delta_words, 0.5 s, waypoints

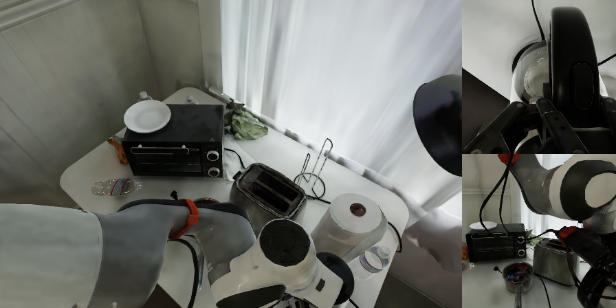R 161 701 144, 26 97 3, -13 0 99, 40. Camera 913, 0 79 62, 100 0 0

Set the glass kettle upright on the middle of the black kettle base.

R right 26 down 14 near 13 tipaway 0 close 40
